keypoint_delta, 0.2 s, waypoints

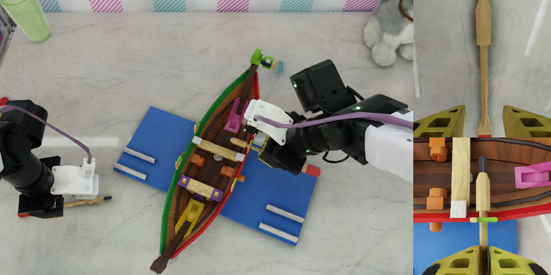R 97 609 287, -48 85 21, 40 0 92, 6. L -309 671 216, 0 100 -2, 15 -2 -99, 30. Camera 714, -2 89 46, 100 2 0

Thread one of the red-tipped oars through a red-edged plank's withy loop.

R499500502503500505498500495 L501501499499500497497499505
